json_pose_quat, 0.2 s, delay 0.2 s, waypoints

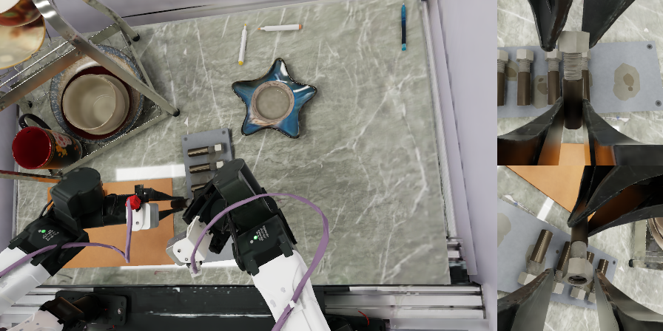R 279 -13 135, -10 85 -52, 70 43 56, 46. L 276 47 112, 11 -87 -48, -99 -12 -1, 21. Camera 304 -194 707, 10 15 -98, 3 -99 -14
{"right": {"position": [0.279, -0.013, 0.135], "rotation": [0.225, -0.313, -0.815, -0.432], "gripper": 0.046}, "left": {"position": [0.276, 0.047, 0.112], "rotation": [0.336, 0.642, -0.573, 0.382], "gripper": 0.021}}

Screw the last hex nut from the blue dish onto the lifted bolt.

{"right": {"position": [0.279, -0.010, 0.140], "rotation": [0.232, -0.321, -0.813, -0.427], "gripper": 0.000}, "left": {"position": [0.277, 0.048, 0.112], "rotation": [0.333, 0.640, -0.575, 0.387], "gripper": 0.000}}
